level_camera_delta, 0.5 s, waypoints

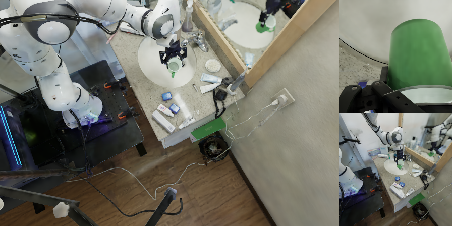R 26 861 544, 9 95 -29, 96 0 28, 75. Camera 957, 0 95 30, 100 0 0

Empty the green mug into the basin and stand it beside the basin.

R482486520550498516460
